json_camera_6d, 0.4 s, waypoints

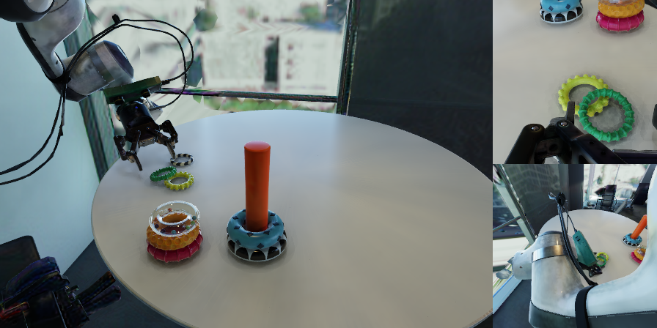R -208 -5 796, 49 75 -44, -87 35 -36, 77. Camera 414, 0 -88 -48
{"arm": {"position": [-0.208, -0.005, 0.796], "rotation": [0.121, -0.558, -0.821, -0.866, 0.345, -0.362], "gripper": 0.077}}

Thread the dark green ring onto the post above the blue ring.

{"arm": {"position": [-0.195, 0.022, 0.791], "rotation": [0.100, -0.553, -0.827, -0.855, 0.378, -0.356], "gripper": 0.077}}
